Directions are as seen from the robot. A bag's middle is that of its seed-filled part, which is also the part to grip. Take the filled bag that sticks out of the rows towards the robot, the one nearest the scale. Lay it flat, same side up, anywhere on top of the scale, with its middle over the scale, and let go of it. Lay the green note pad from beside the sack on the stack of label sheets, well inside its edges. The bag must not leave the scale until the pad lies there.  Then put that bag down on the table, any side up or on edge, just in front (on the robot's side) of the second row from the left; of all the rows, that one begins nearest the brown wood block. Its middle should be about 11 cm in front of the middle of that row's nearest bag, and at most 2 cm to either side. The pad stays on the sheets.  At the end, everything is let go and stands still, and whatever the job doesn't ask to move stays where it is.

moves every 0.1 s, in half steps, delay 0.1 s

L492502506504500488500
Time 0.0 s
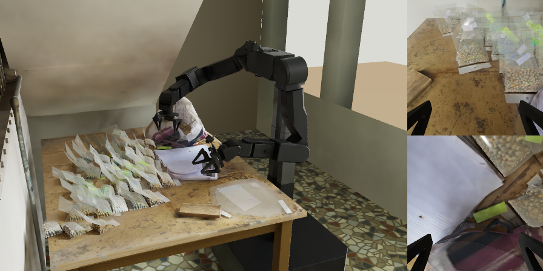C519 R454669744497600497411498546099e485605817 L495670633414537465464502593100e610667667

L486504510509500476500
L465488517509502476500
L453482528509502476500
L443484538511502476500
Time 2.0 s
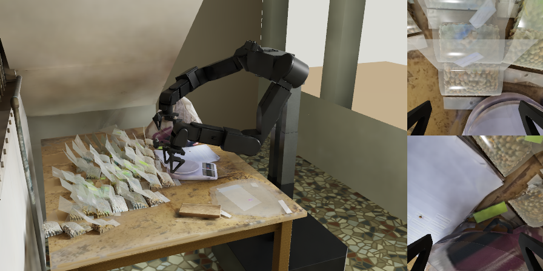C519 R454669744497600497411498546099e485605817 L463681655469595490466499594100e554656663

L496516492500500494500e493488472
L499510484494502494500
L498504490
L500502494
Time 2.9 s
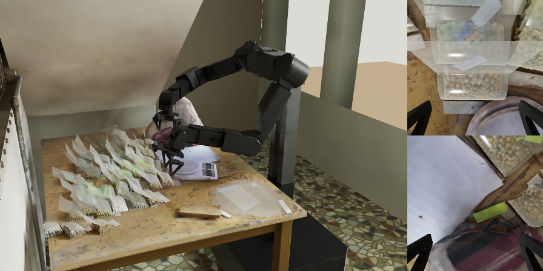C519 R454669744497600497411498546099e485605817 L463683654471595490466499594100e553655659

hold
hold
hold
L494512498502498496500
L490524496504494492500
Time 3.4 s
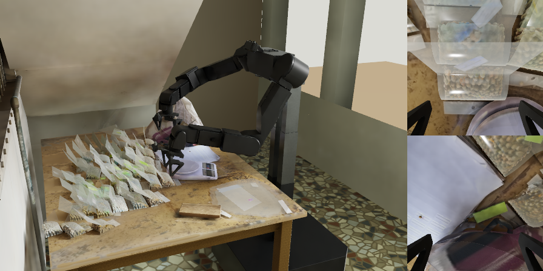C519 R454669744497600497411498546099e485605817 L463684654472596490466500594100e553654659

L486536496504494490500
L488540500504494490500
L494538504506496490500e480486491
L494528510506498494500e486488492
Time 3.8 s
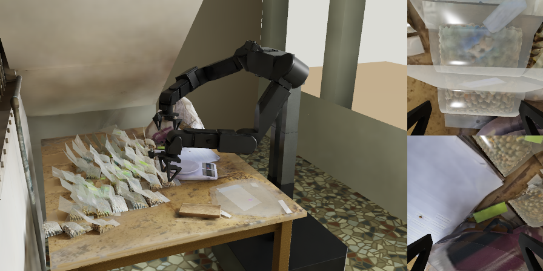C519 R454669744497600497411498546099e485605817 L461690652478597492463500593100e549652658

L494518500
L498516496500498498500
L500518498
L498516500502498496500
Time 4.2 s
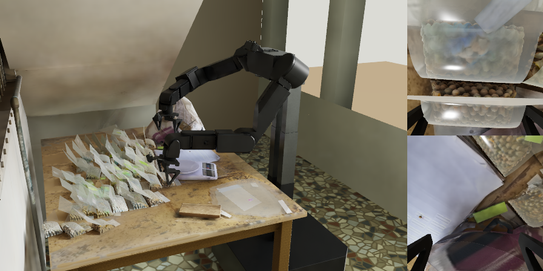C519 R454669744497600497411498546099e485605817 L459694653480598493462499593100e547650657

L498512502
L496508502e494492490
L498506504e498494488
L500508498
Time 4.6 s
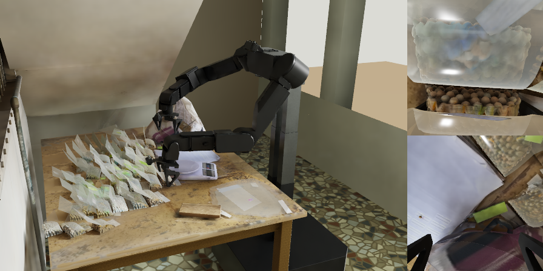C519 R454669744497600497411498546099e485605817 L459696653481598494461498592100e546649657

L500508500
L502508500
L504508502
L504508502
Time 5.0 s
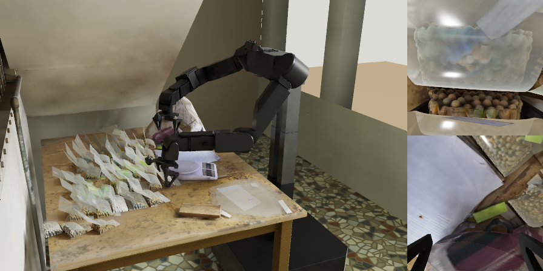C519 R454669744497600497411498546099e485605817 L458696652481598493462499592100e546649656

L504508502500500500494
L504508502500500500494
L504508504500500498489e500496488
L502506506500500500489e498494488
L504508508498504498489
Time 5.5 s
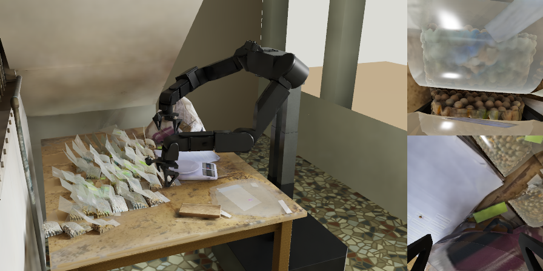C519 R454669744497600497411498546099e485605817 L458696652480598493461499592090e546648654

L506506504500500498489
L506506504500500498494
L506506502500500498494
L506506502500500498494
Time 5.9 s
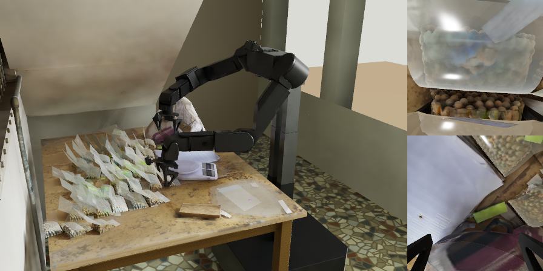C519 R454669744497600497411498546099e485605817 L458696652480598493461499592090e545648653

L506506502500500498504
L504506504
L504506504
L504506502
L504506502
L504506502
L504504502
L504504502
L504504502
L502486496
L500466490
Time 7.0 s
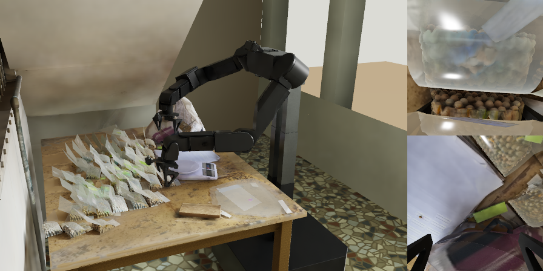C519 R454669744497600497411498546099e485605817 L458696652481598493461500592090e545648653

L494436488
L487408480498500508500
L477380483498502514500
L476372493498504514500
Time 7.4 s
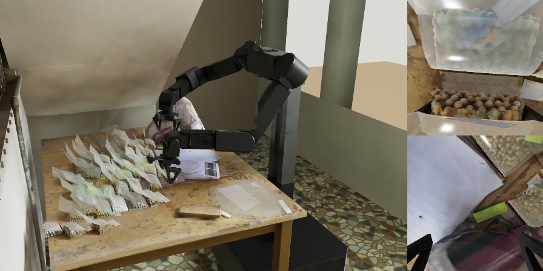C519 R454669744497600497411498546099e485605817 L463690652488599495461500592090e546646649

L486386513495506518500e476404377
L502398498473514515500
L503432534494514512500
L508456560498518510500
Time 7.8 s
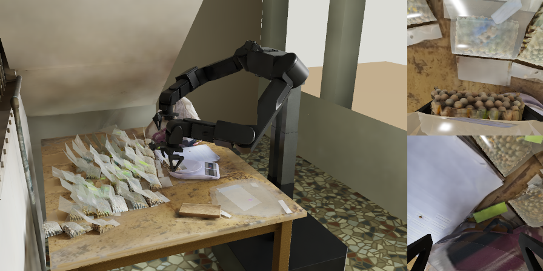C519 R454669744497600497411498546099e485605817 L466677652486599492461502592090e544634633

L516460567502512512500
L510458552500512512500
L514462549500512510500e489472482
L520466555500510510500e485470485
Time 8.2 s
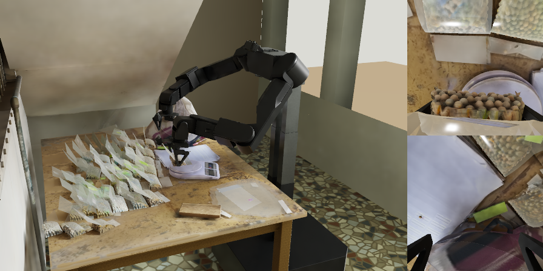C519 R454669744497600497411498546099e485605817 L472677664486599494466501594090e544632632

L510462548498514512500
L505480542502512510500
L501496532502508510500
L505508532502508508500e492490500
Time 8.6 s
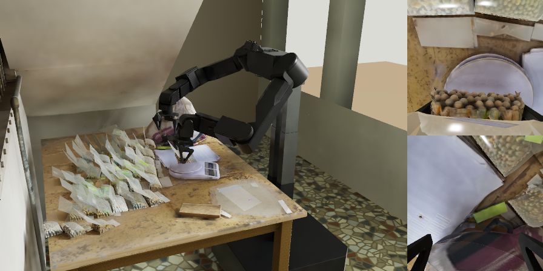C519 R454669744497600497411498546099e485605817 L476677671484599494471501596090e543630631

L507506528502508506500e486480494
L494492514498508506500
L478480501502504510500
L478484499502502510500
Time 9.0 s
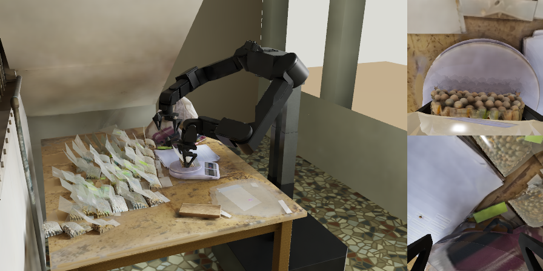C519 R454669744497600497411498546099e485605817 L480684676485599494475501597090e542631632

L484490499502500506500e486476492
L486492500e484472491
L480488487496502508500
L476486487498498508500
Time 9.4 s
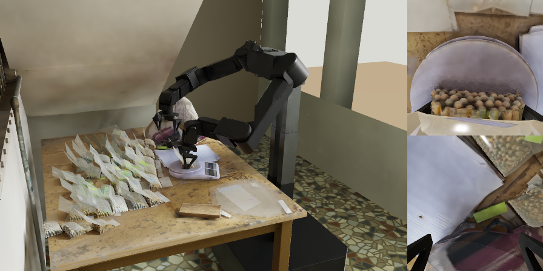C519 R454669744497600497411498546099e485605817 L480686677484599496476500597090e541630632

L482492489500498506500
L482488493e488480494
L486488494e488478494
L490488492
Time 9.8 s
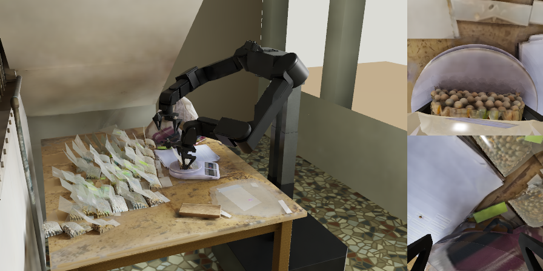C519 R454669744497600497411498546099e485605817 L478687677482598497475499597090e541629631

L488486492
L488486492
L488486492
L490488494
L490488494
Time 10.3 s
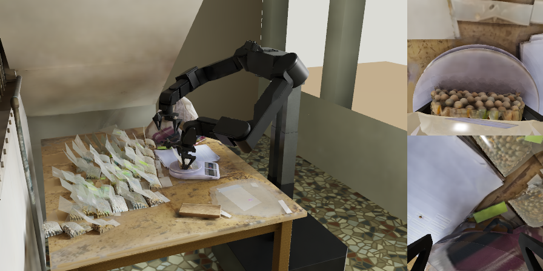C519 R454669744497600497411498546099e485605817 L478687676482598496475499597090e540628631

L492490498
L494492500
L496494502
L498496502
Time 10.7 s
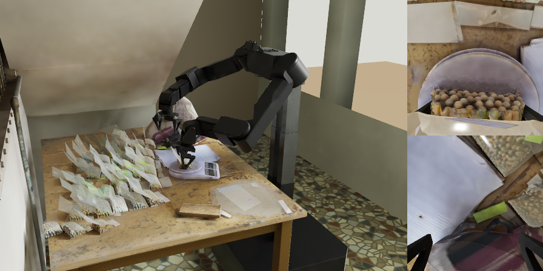C519 R454669744497600497411498546099e485605817 L477686676481598495475500597090e540627631

L498496502
L500496504
L500496502
L500498502
hold
L500500500500500500514
L500500500500500500511
L500500500500500500508
hold
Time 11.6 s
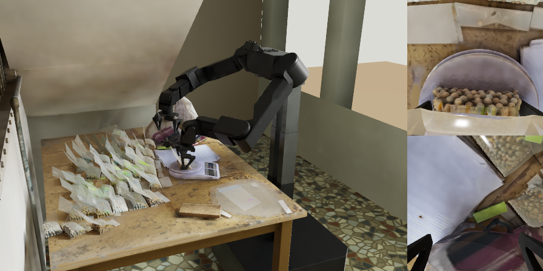C519 R454669744497600497411498546099e485605817 L477686676481598495475500597099e540627631

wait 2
L502488502
L504478502500500502500
L510458506498504510500
L522448513498508512500
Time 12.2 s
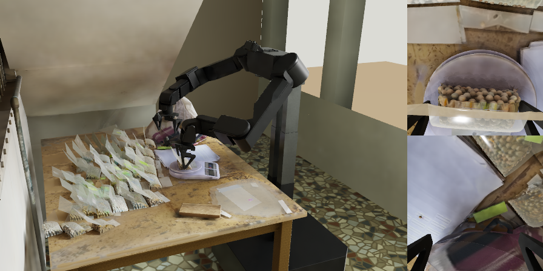C519 R454669744497600497411498546099e485605817 L477683675480598495473500596100e540626629

L529450519498512512500e499468474
L529454519498512514500e497470478
L521470515498510508500
L512490512500506504500
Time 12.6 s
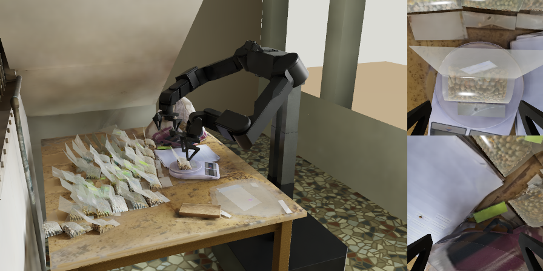C519 R454669744497600497411498546099e485605817 L482674676473596494477500597100e540621625

L506500508
L504502506
L504502506
L504502506
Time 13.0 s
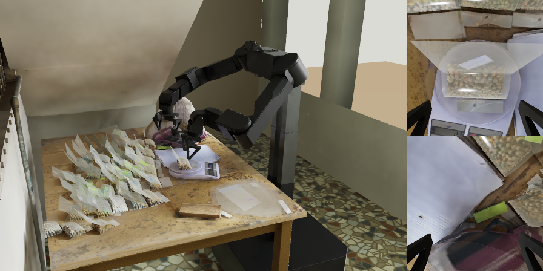C519 R454669744497600497411498546099e485605817 L482673677472596494477499597100e540620625

L506502506
L504502504
hold
hold
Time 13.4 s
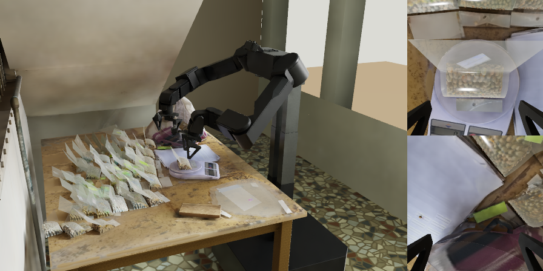C519 R454669744497600497411498546099e485605817 L483673677471596494478500598100e540620625

hold
R498500502500512500460
R494502504500524498460
R496506504500526498460
R498510504500528496476e490484494
